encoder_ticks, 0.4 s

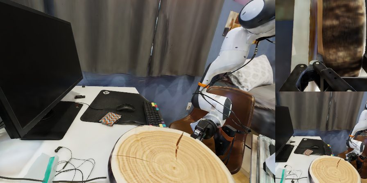R joints -33 44 10 -145 69 103 -97, 288 154 59, 8 100 -6, 0 6 100, 65. Camera 214 593 398, 62 -70 -36, -71 -69 12
1669,2554,2161,403,2837,3217,949,65

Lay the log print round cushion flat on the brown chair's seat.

1706,2436,2159,630,2527,3038,1229,25
